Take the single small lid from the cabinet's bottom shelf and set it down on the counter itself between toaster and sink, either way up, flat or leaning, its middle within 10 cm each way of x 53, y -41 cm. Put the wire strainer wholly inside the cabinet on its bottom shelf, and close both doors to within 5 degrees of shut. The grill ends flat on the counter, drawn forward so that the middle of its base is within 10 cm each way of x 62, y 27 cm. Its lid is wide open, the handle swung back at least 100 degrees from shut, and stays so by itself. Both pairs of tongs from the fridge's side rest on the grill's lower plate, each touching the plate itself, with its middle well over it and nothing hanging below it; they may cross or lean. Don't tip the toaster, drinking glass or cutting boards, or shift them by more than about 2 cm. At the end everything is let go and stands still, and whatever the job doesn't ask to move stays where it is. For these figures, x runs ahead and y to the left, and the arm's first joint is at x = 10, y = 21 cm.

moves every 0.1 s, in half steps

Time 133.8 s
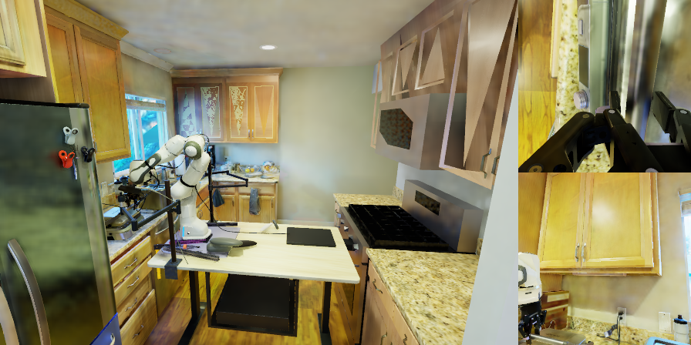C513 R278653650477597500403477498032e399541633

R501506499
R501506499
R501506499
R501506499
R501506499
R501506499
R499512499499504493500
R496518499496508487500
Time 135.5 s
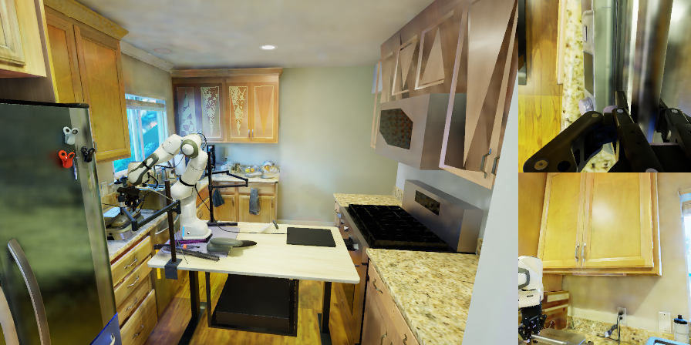C513 R278657649482598498402482500020e394539635

R496498507
R496498507
R496498507
R493488507
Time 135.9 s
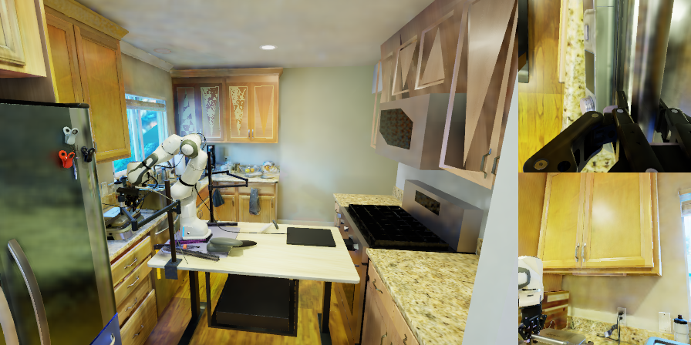C513 R278657649483599499401483500020e394539634

R490478507
R484464507500504506490
R479452507500504508490
R470436507500504511490
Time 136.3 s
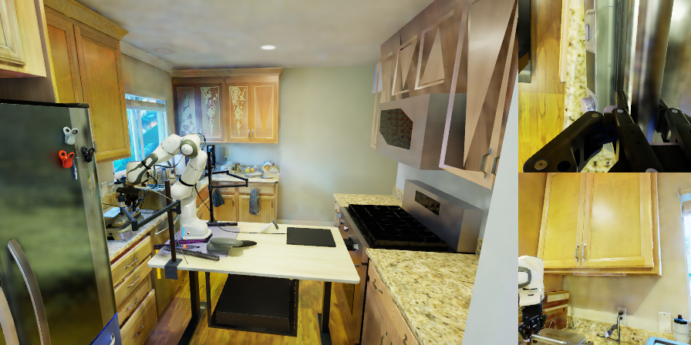C513 R278657649485599499401485500020e393539634

R462422507500502517490
R453406507500502520490
R446394508501502524490
R438386508501502527490
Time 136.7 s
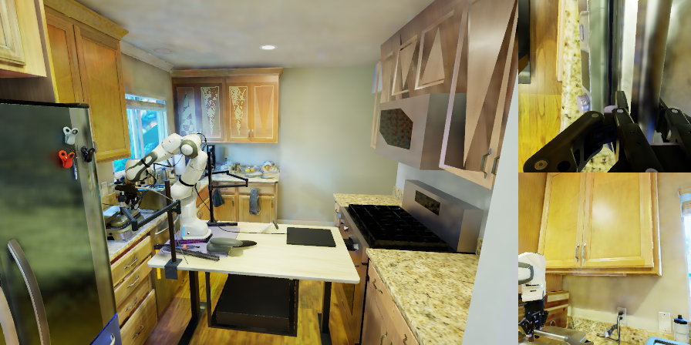C513 R276652649484599498401484501020e394540634

R435382508501502530490
R429384508503502531490
R428384509503502531490
R426390508501500533490
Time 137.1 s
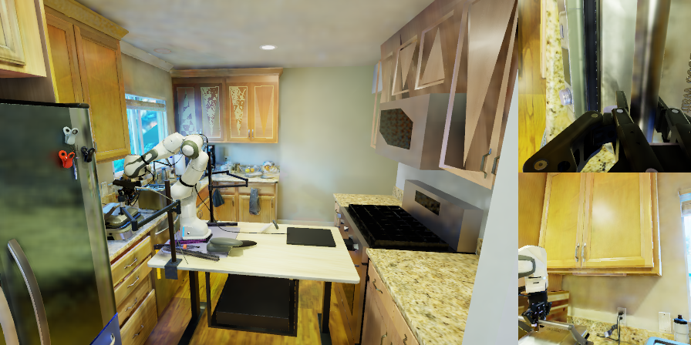C513 R270644649477597499403477502020e396540633

R424394508501500533490
R421398508501500535490
R418402508501500535490
R414404509503500537490
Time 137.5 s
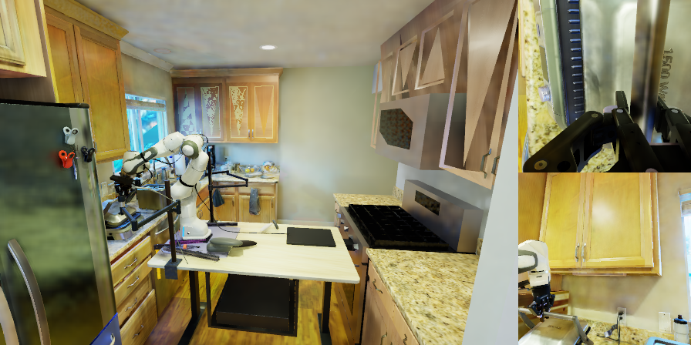C513 R264636649470596499404470502020e396540633

R409406508501500538490
R404410508501500538490
R398414508500500537490
R392418508498500538490
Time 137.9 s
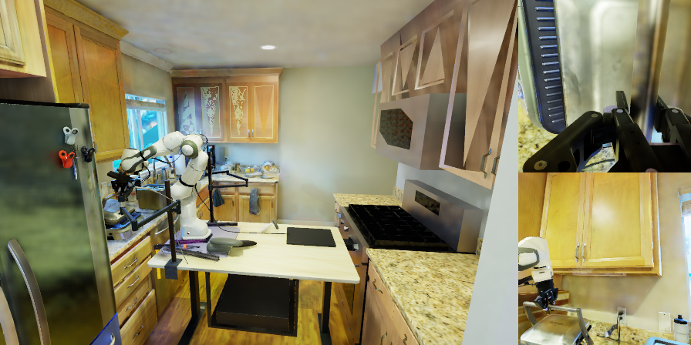C513 R256629649461592500408461501021e395540634

R390424508498500538490
R385432509498500538490
R384438508498500535490
R381446508498500535490
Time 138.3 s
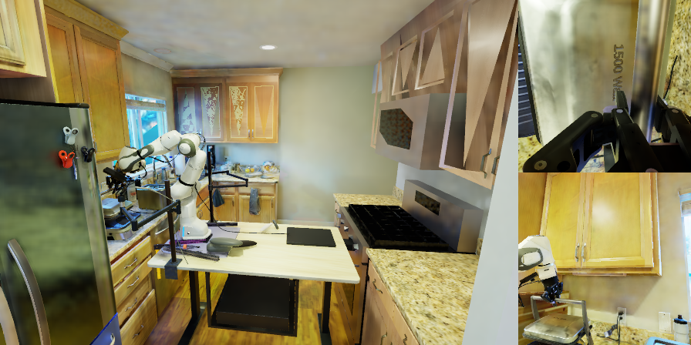C513 R245622650450587500413450501021e390538636

R378452508498498535490
R375460508498498535490
R375468508497498534490
R375476508498498533490
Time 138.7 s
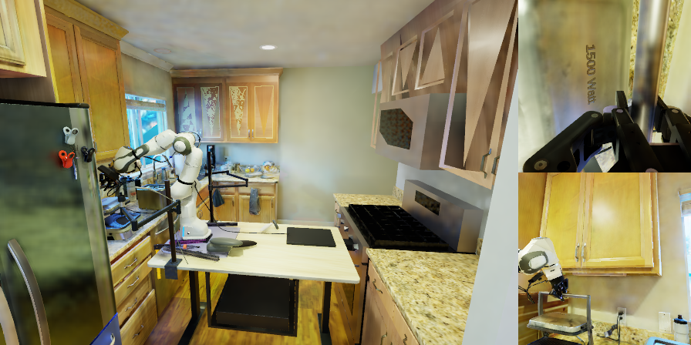C513 R231618650439579500421439502021e380537639

R375484508498498533490
R377492509500498531490
R380500509501498530490
R383506509501498530490
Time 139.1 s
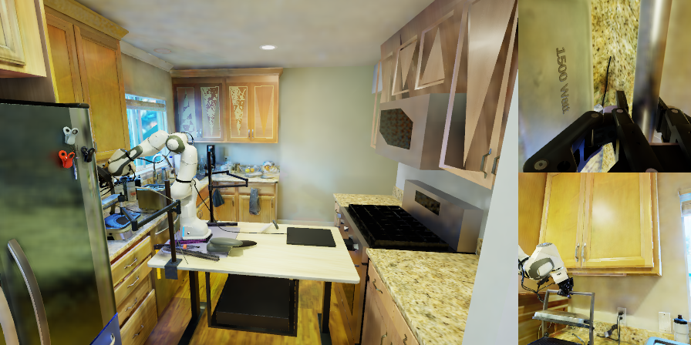C513 R217616650430572499428430502020e369536644

R385510509501498527490
R388516509500500525490
R398518508496500524490
R421518508497502520490
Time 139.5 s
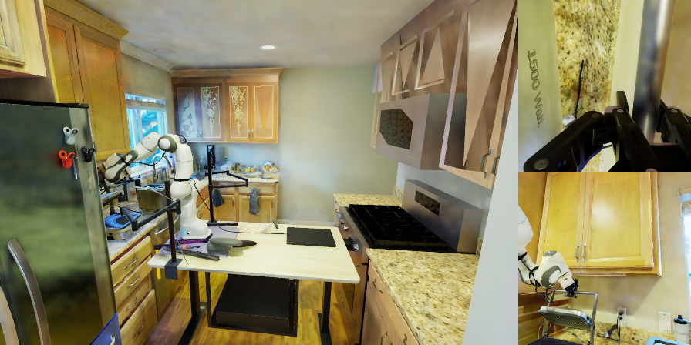C513 R201617650422562498438422500020e353538651

R424522508498504518490
R422526509501504518490
R416532509503502517490
R411538509503502517490
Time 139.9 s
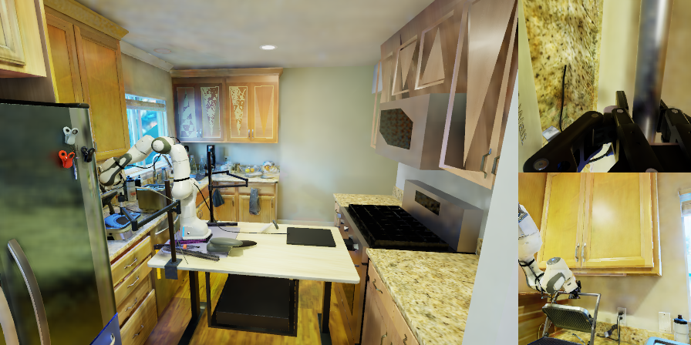C513 R190619650417556498444417502020e341543653

R411546509504502510490
R416550509504502504490
R439542509
R450540510503502497490
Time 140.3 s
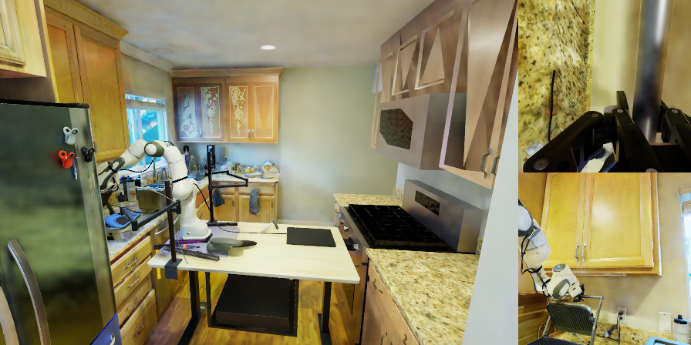C513 R178625650416555498445416501020e330549654

R462536510503502494490
R467534510504504493490
R482524510503504494490
R486522511503504494490
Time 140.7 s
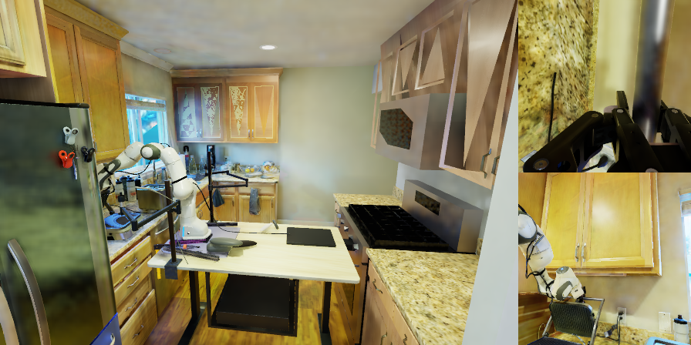C513 R172629650418557498443418501020e325553652

R490520510
R493518510501502496490
R493518510501502496490
R493518510501502496490
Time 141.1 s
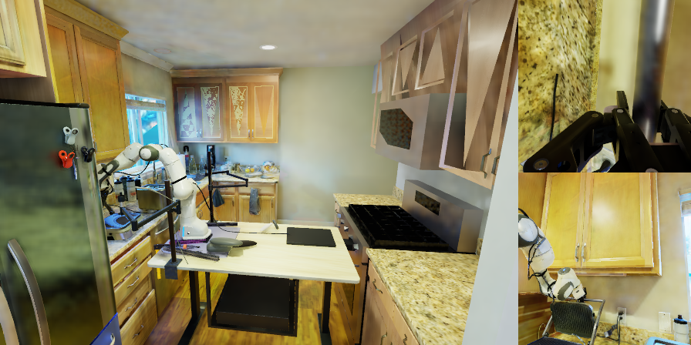C513 R170631650420559498441420501020e322554652

R499514510
R499512510
R497514511503504497490
R497514511
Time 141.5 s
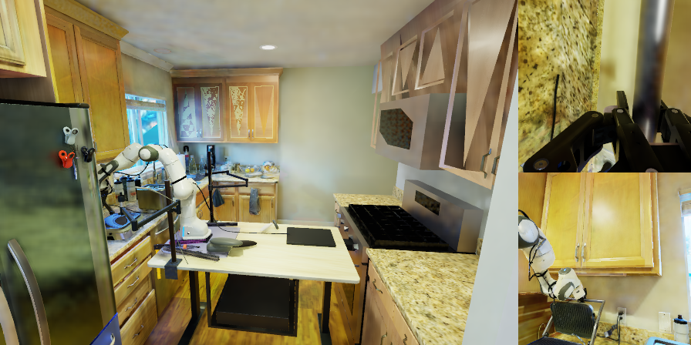C513 R169632650420560498440420501020e322555652

R499514510
R499512510
R499512510
R499512510
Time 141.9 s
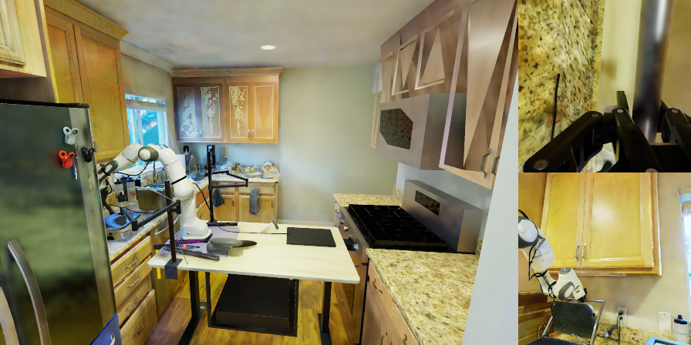C513 R169632650420560498440420501020e322555651

R499512510
R499512510
R499512510
R499506510501502499514
R499500510501502499514
R499500510501502499514
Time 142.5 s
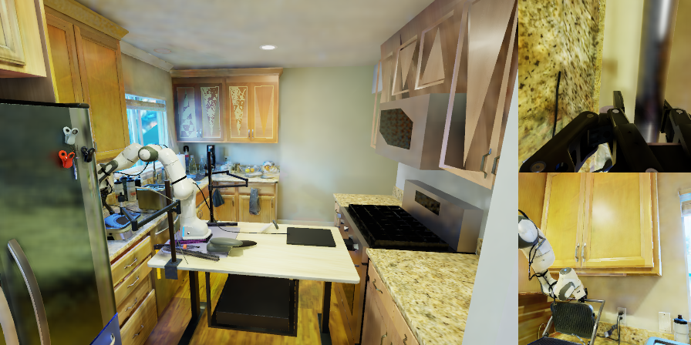C513 R169633653421561499439421502030e321555651

R497498500503500500507
R527466482501498510500
R557436472501496521500
R579410469501496530500
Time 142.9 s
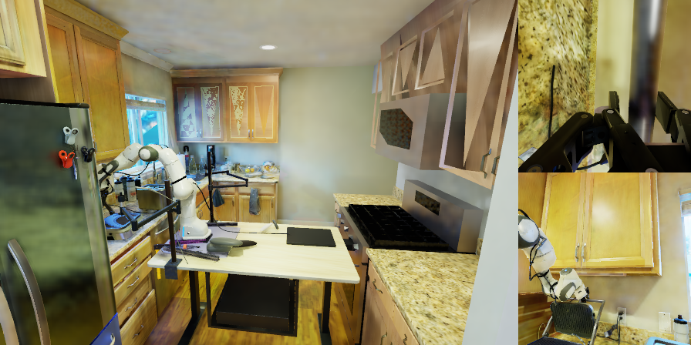C513 R170630655418557500443418504034e323554653

R601400471504496533500
R615406474508494526500
R619406473508494520500
R616412473507496516500
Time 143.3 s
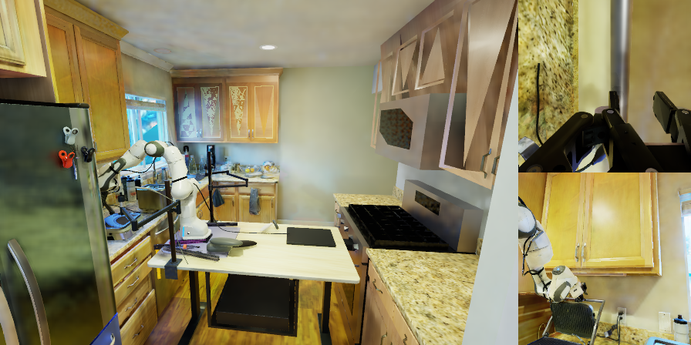C513 R180619655412547500453412503034e331548657

R622432464503498506500
R629450457501498499500
R632460451500498494500
R625464436494498489500
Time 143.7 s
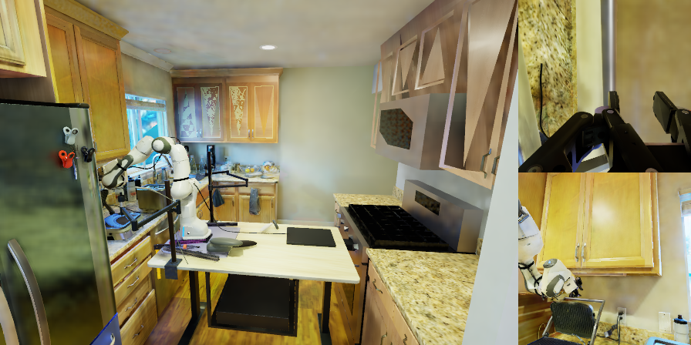C513 R193612651411546499454412505034e344541654

R617468424490500482500
R609466417489500477500
R585472436492500483500
R577474430489498483500
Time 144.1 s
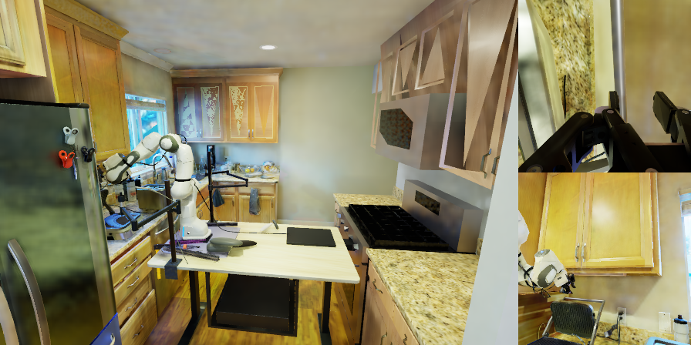C513 R203608642416555496445417510034e357537649

R573478420483498480500
R570480409479496479500
R571474399475494480515
R569472396472490480515
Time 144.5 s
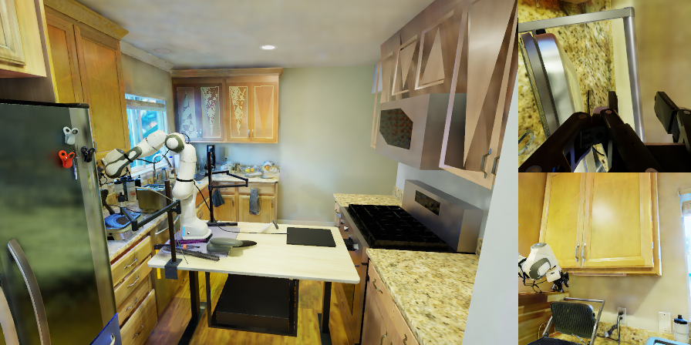C513 R210607631423563490436425518041e365536648

R564472400473488481512
R566472401472484483500
R567474403472482486500
R564478409473482487500
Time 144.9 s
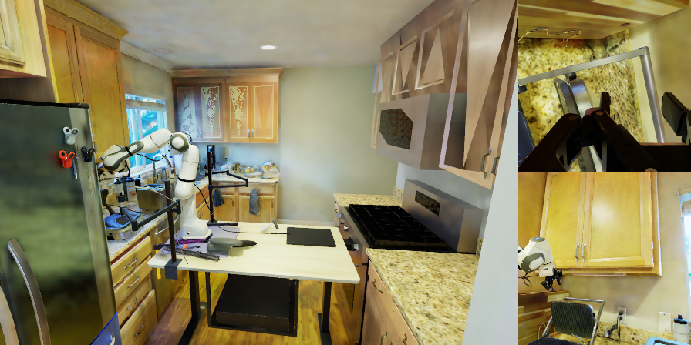C513 R217604619430568477428436526049e371535649

R570478409472480488500
R574478407470478490500
R571480416472478491500
R578478417470476493500
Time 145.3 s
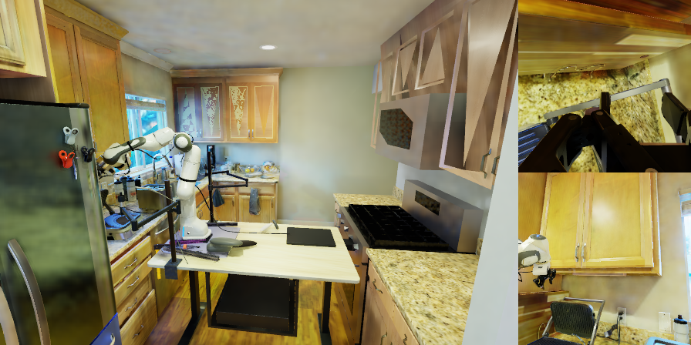C513 R224603607437568463422445530049e375535651

R585480419468476493500
R581484428470478496500
R588486430468476496500
R597488430466476497500
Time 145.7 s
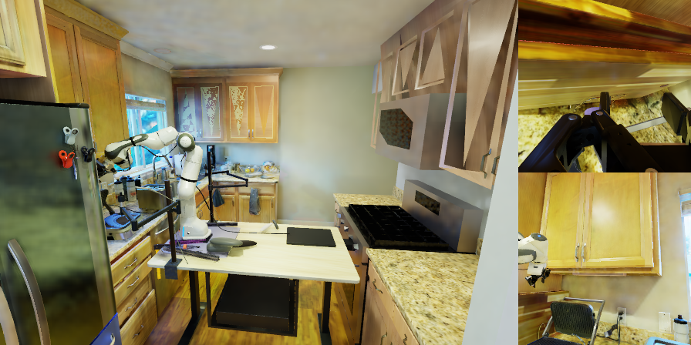C513 R233600597444564447417454531049e379535654

R590488440469478497500
R597488441469478497500
R602488441466476497500
R594490447467478498500
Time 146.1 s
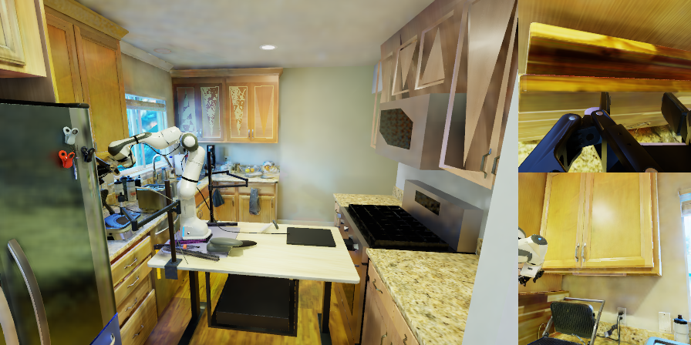C513 R242599589452557433413462530049e383536658

R598488448466478497500
R604488448463478497500
R594490455467480498500
R599490455466480497500
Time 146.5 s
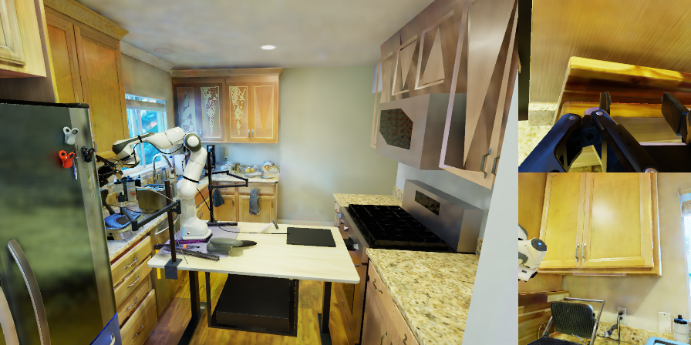C513 R253597583461547421409470527049e387537662

R605488453463478497500
R594490458467480498500
R598490457466480497500
R601488454463480494500
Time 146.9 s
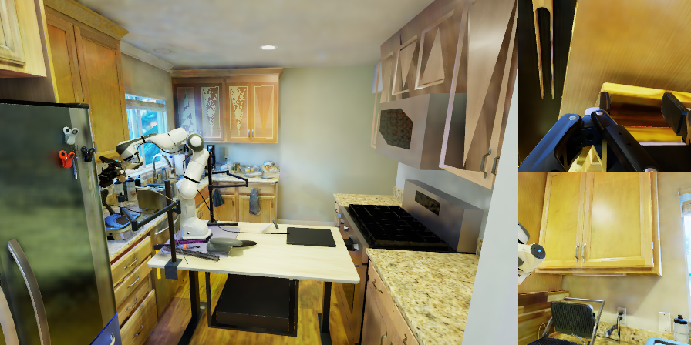C513 R263596576470536412405477523049e390538666

R589490460468482496500
R591490458465482493500
R589490457466482491500
R582492458468484493500
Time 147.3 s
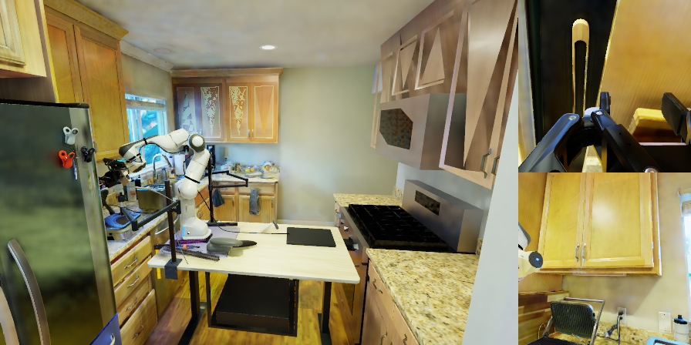C513 R273594570480524405402486517049e392539668

R570494457473488493500
R555496457479490496500
R547498459483492497500
R538500462484494498500
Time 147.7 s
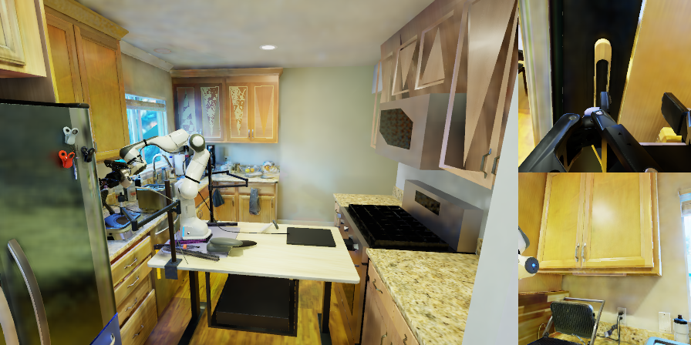C513 R279593565486516402401491513049e391539670

R533504468487496498500
R527506470487496498500
R526508472490496499500
R524510473490496499500
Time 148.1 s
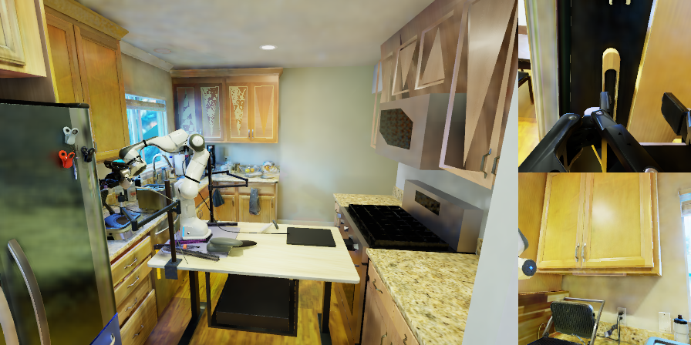C513 R281592562488512402401493511049e390539670

R523510472490498499500
R521510476492498500500
R520510480494498500500
R517510486
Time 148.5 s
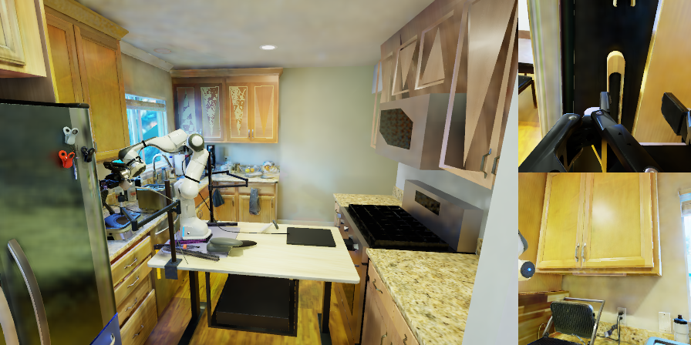C513 R282592560489511401401494511049e389538669

R516508487
R514508489
R514508489
R514508492
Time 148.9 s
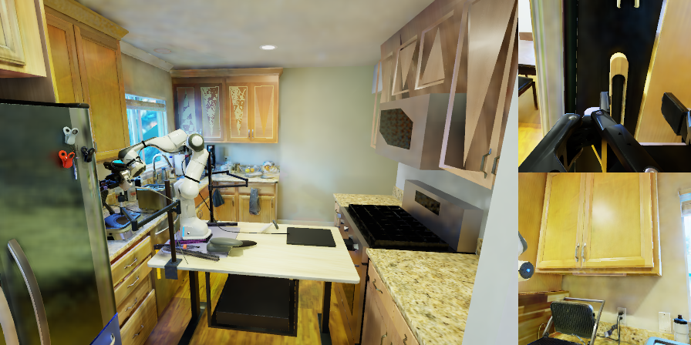C513 R283592558489510401401494510049e389538669

R509508497
R504506501
hold
hold
